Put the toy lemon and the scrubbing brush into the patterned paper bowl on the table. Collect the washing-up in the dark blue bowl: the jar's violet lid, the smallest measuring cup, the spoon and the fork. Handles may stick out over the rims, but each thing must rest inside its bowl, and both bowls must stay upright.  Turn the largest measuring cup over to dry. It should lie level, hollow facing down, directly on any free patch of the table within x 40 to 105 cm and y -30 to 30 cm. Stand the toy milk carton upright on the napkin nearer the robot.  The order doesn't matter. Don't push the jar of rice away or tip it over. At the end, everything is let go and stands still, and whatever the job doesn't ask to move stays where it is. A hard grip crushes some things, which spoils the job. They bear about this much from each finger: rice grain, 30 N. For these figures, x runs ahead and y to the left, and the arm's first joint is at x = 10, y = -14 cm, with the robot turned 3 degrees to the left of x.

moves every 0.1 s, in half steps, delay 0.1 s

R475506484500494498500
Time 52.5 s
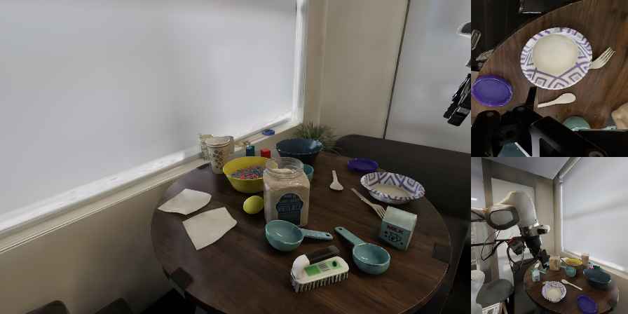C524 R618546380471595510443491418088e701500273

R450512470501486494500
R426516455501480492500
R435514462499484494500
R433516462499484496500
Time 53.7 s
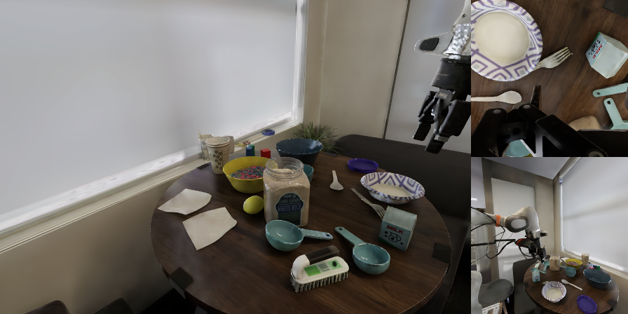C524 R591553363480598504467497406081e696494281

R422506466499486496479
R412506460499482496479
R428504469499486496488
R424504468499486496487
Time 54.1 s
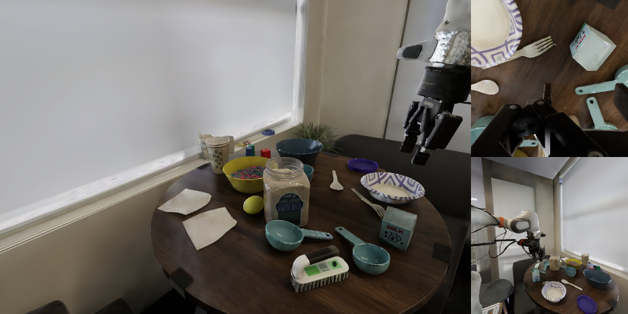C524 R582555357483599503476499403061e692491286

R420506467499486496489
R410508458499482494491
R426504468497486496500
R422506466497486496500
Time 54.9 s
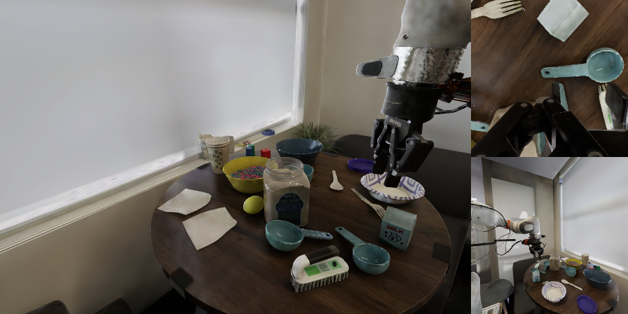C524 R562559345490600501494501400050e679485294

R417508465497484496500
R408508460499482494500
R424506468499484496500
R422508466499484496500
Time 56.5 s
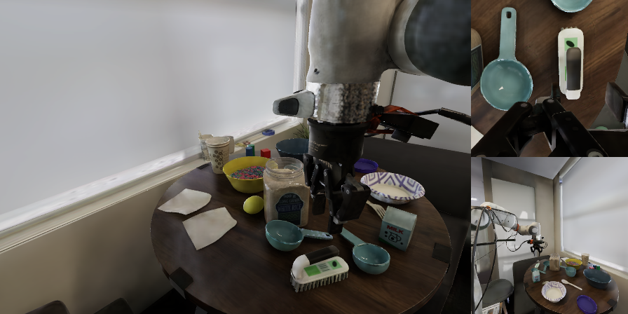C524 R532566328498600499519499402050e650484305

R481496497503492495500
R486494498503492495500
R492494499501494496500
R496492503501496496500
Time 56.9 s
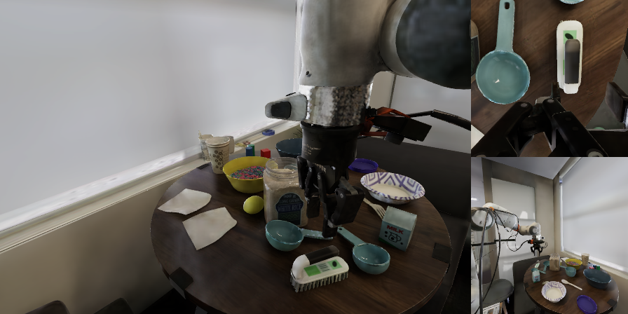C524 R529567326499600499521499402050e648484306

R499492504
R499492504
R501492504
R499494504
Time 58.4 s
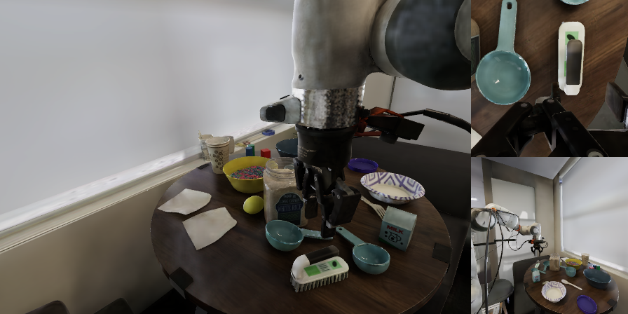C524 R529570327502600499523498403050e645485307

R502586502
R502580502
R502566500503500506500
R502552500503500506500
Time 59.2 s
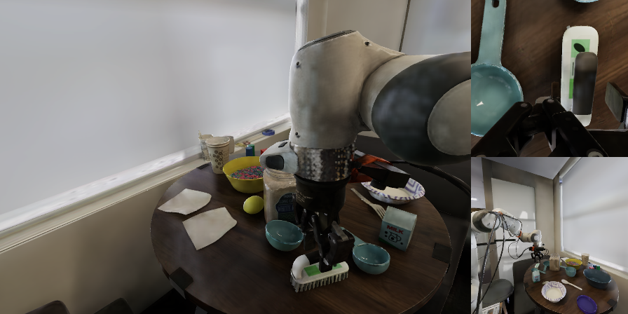C524 R529586327503600499524498403050e642486308

R500510502501502506500
R500508502501502506500
R500508502501502506460
R504506501501502504460
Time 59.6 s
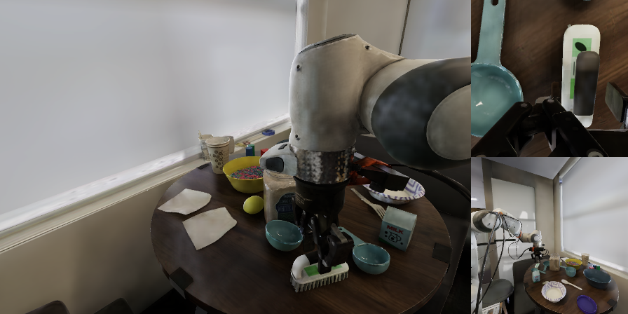C524 R529587327502600499524499403047e642486308

R506502501501502504460
R506498501500502502463
R506494501500502502473
R506494501500502502480
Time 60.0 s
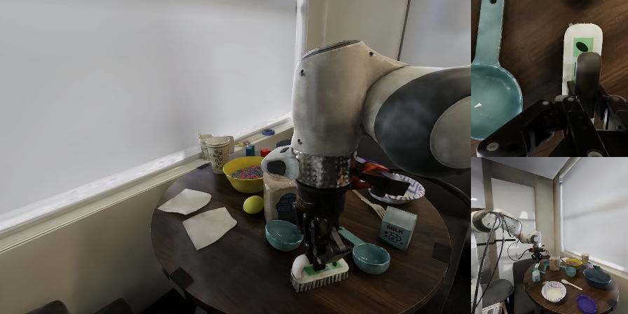C524 R529588327501600500524499403020e642485308

R502494502500502500480
R502496500500502500480
hold
hold
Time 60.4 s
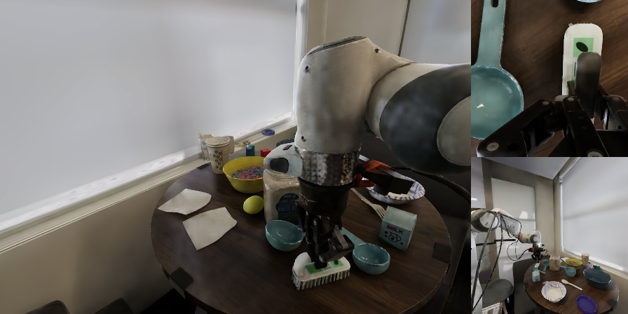C524 R529587327500600500524500403020e643485308

hold
hold
R500486498
R500474498
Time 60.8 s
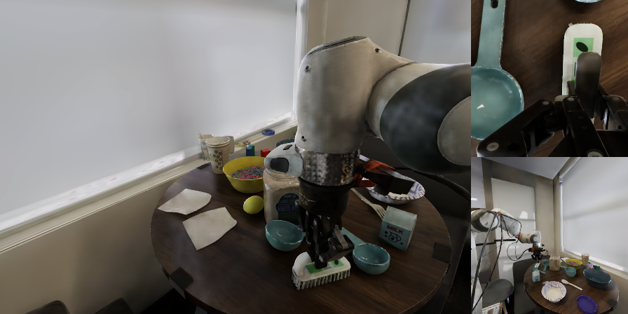C524 R529587327500600500523500403020e644485307

R500448498
R500426498
R500404498
R498394498
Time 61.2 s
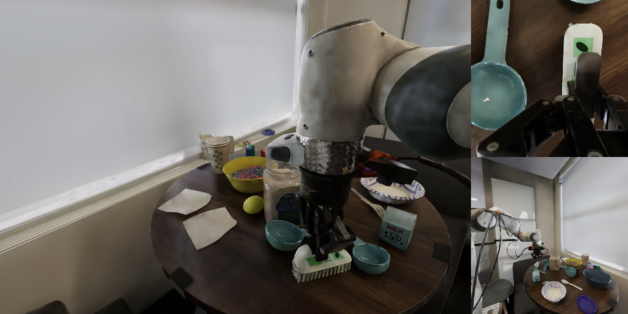C524 R530579327500600501523501403020e646485307

R497422496
R497454496
R497482496
R497496496495498495490
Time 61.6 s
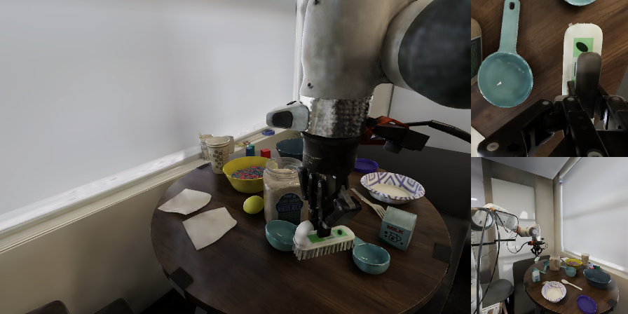C524 R530570327499600502523502403020e648484306

R495498497495498497490
R493498497
R491498497
R494500499
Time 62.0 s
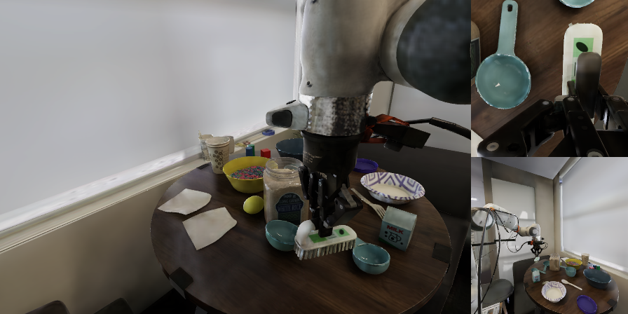C524 R530569327500600501523500403020e648484306

R494500501
R498500500
hold
hold
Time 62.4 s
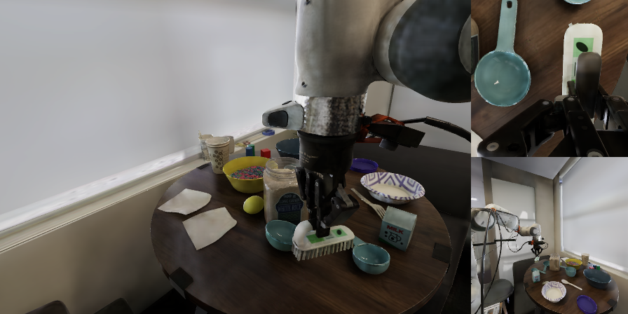C524 R529569327500600500524500403020e647484306

hold
hold
R522492521494502499490
R543486540489502498490
R560478559486502498490
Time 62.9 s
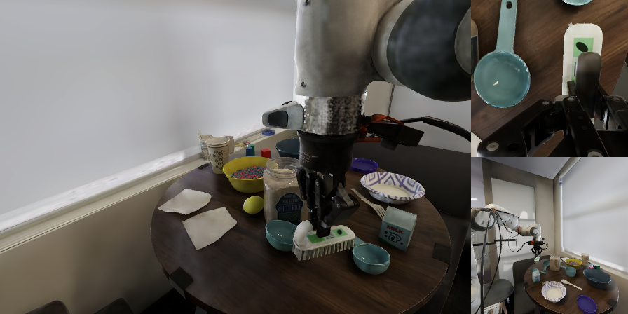C524 R530569328501600498524498403020e647484307

R553478550488502500490
R558476547488502500490
R562478545488500500490
R571480551486500498490
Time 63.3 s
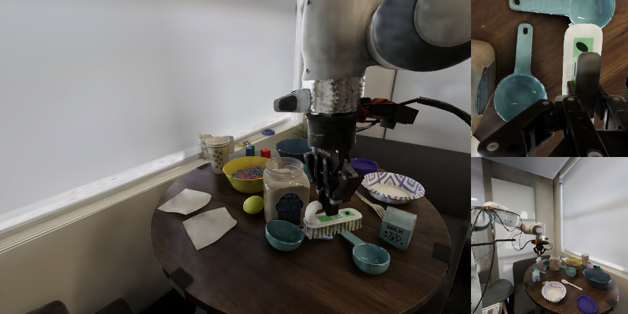C524 R537566337502599490523490403020e650484307

R557486539490502500490
R560490543488502500490
R564492544488502500490
R571492551484502499490
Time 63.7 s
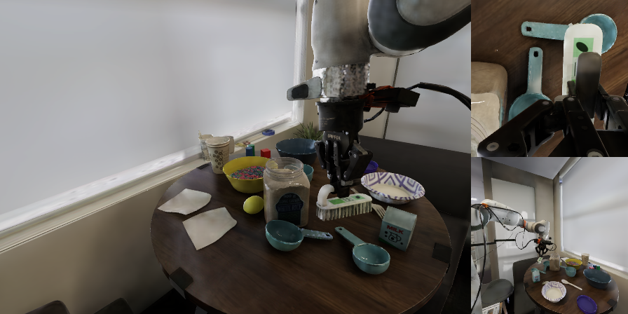C524 R546563346503598482523482404020e653484308

R557494541488502500490
R560496543488502500490
R560498545488502500490
R567498552486502498490
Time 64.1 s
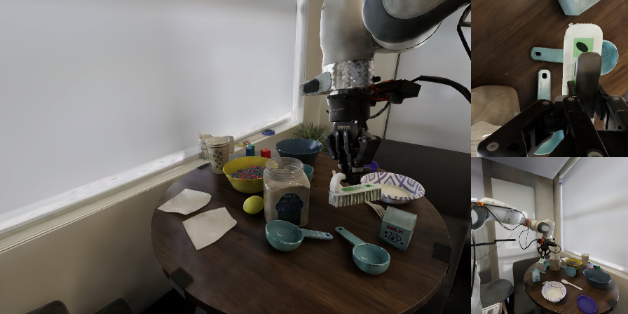C524 R554562353504597476522475406020e654483309

R553498542488502500490
R554498544488502500490
R554498548488502498490
R560498555485502496490
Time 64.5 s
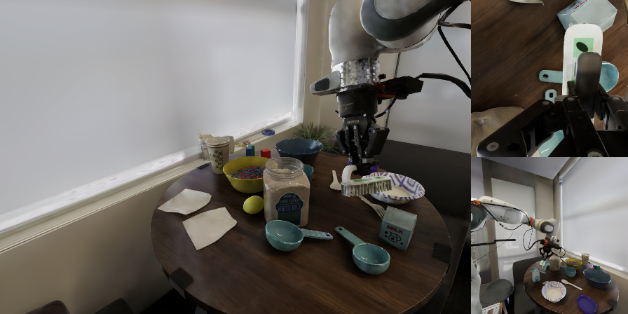C524 R564562362505595468521468408020e656484311

R544500547488502498490
R543504552486502498490
R546508555485502496490
R553512564483502497490
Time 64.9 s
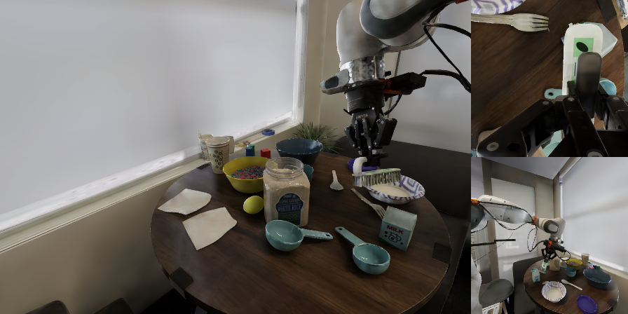C524 R573562369505592461521461410020e655484314

R539510552487502496490
R539516554487504496490
R542520556485502496490
R551524563483502497490
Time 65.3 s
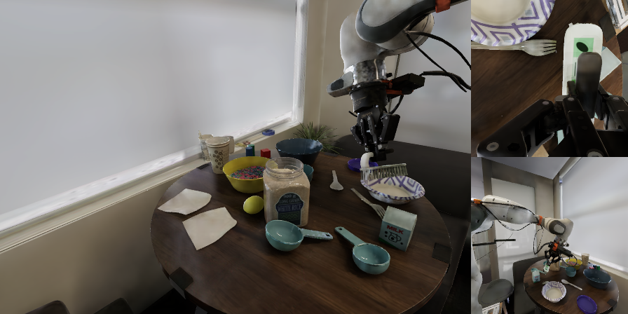C524 R581563377506589454520454414020e653485318

R539522550487502496490
R539526554487504496490
R542528556485502494490
R549532563483502495490
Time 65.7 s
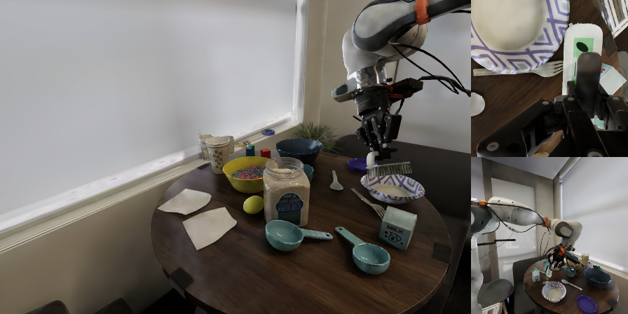C524 R588566384506585448519448417020e650486323

R537526551487502496490
R535536551487502496490
R532542547489502496490
R527538540491502495490
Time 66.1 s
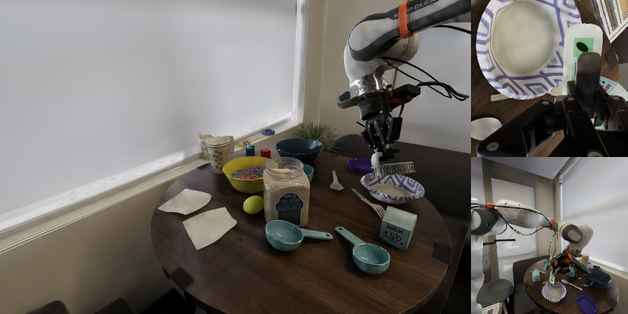C524 R595570391506581442518442421020e646489330

R517544530493502497490
R509546521
R504544512
R500536510
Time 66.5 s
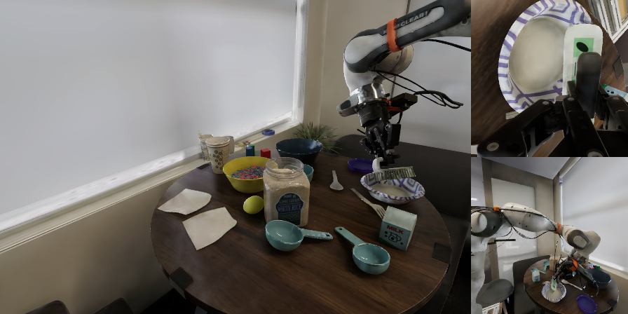C524 R598576395507579439518438423020e643491334

R498534511
R498534511
R497534509
R499534506
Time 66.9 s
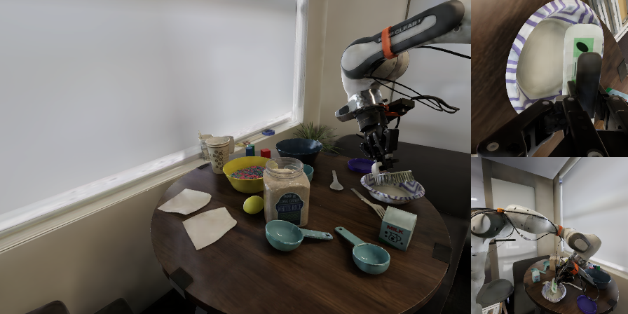C524 R598580395508578438518438424020e642492336

R499532504
R501532504
R500534502
R500530502
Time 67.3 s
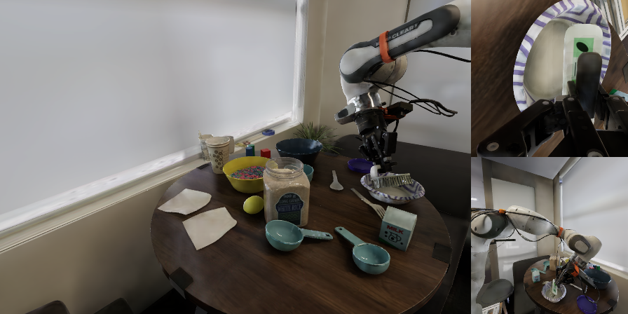C524 R598582396508578438518438424020e641493337

R500526502
R500522502
R500518502
R500514500
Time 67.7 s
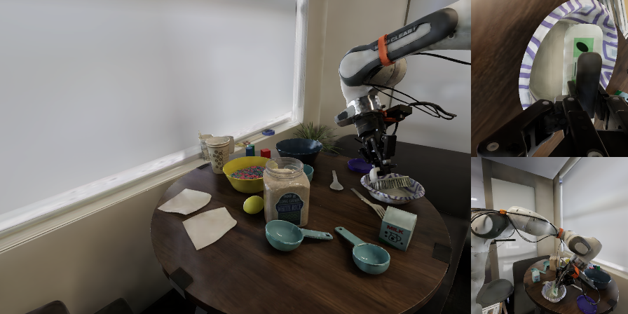C524 R598584396508578438518438424020e641493337

R500508498502502498515
R500502498500502498515
R500498498500502498515
R500496498500502498508
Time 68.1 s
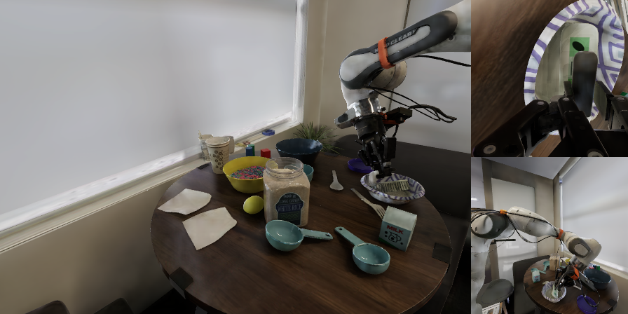C524 R598586396507579439517438423035e641493337

hold
hold
hold
hold
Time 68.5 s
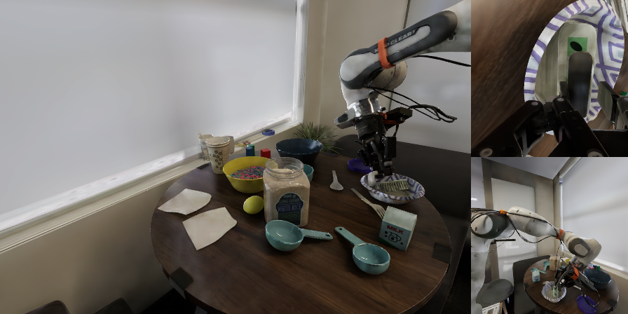C524 R598586396507579439516438423035e641493337

hold
hold
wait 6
R497474517500498500500
R494446535
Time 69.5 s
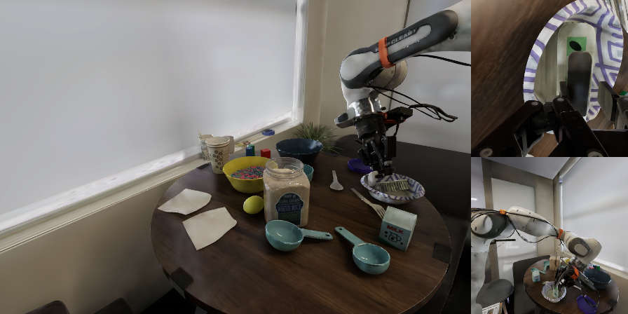C524 R598585396507579439516438423035e641493337

R488436526507494505500
R482438515511490508500
R478460477518482513500
R477474445523474516500
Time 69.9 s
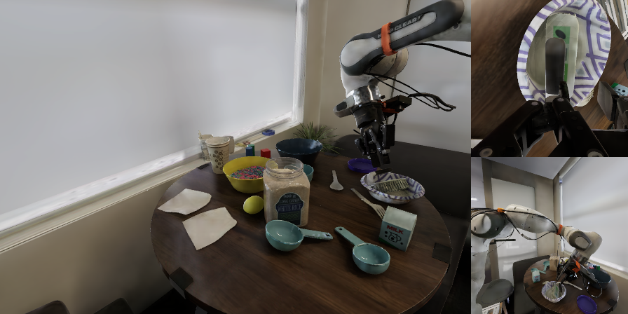C524 R595576398506581442520442421035e643491334

R485490446521476515500
R493500432525474516518
R496508428527472518518
R502512439525474516516
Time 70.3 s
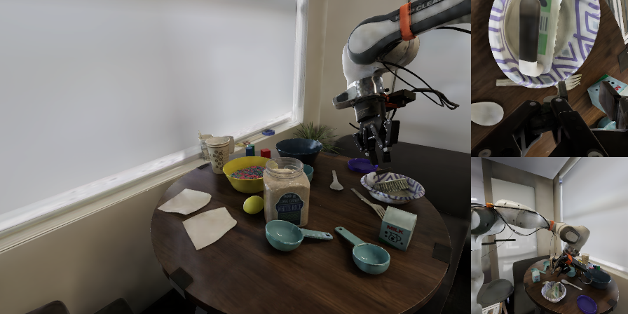C524 R590572388504586450532451419047e649487325

R501510431527472518527
R496508428532470519521
R500508439527474518518
R497506434529472517509
